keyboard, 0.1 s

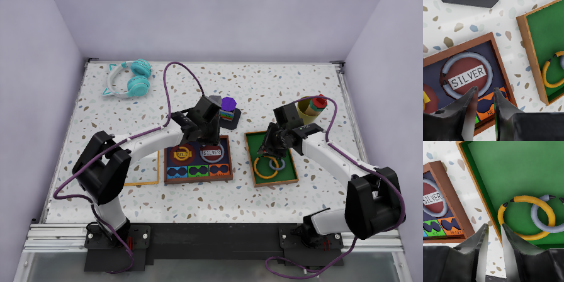R 190 881 441, -23 89 40, 91 34 -24, 19. L 26 870 476, 39 81 44, 92 -30 -27, 19. Camera 964, 1 88 48, 100 -1 0

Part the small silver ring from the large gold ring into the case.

R> d6 s2 k1 e1 j1 x1 L> d10 f1 s5 i1 e1 x1
